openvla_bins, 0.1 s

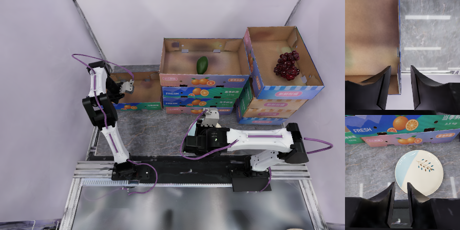R 132 66 798, 2 -50 87, 100 8 3, 24. L -321 -93 1013, 30 48 83, 0 87 -50, 36. Camera 955, -5 -49 -87

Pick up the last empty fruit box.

128 128 128 128 128 128 72 128 128 128 128 128 128 109
